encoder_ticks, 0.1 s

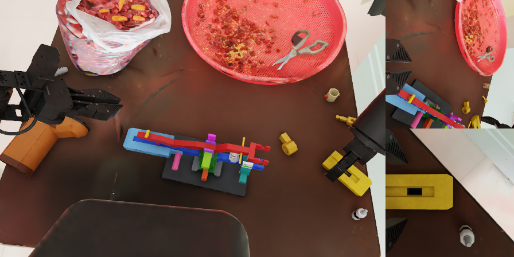R joints -77 -67 91 -102 137 -76 -34, 398 -404 21, 0 0 -100, -74 68 0, 86. L joints -43 81 -47 -124 65 36 -24, 439 169 178, 37 -65 -66, -87 -50 0, 13. Camera 73 -45 819, 45 4 -89, 9 -100 0
1172,1288,3082,890,3612,1188,1658,86,1556,2971,1515,637,2782,2460,1772,13

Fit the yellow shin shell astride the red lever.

1143,1291,3122,901,3581,1204,1681,86,1556,2971,1515,637,2782,2460,1772,14
